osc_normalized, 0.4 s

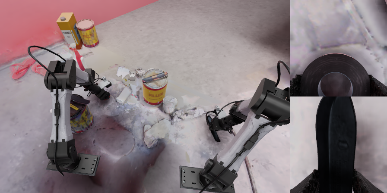R 298 -407 66, 13 21 -97, 18 -97 -19, 38. L 480 317 37, 28 -28 -92, -63 -77 4, 72. Camera -84 -40 868, 57 7 -82, 12 -99 0

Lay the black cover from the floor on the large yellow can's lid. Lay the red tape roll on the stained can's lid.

[0.313, 0.449, 0.489, 0.000, 0.131, -0.451, 0.41, -0.085, 0.170, 0.727, 0.011, -0.008, 0.060, -0.29]
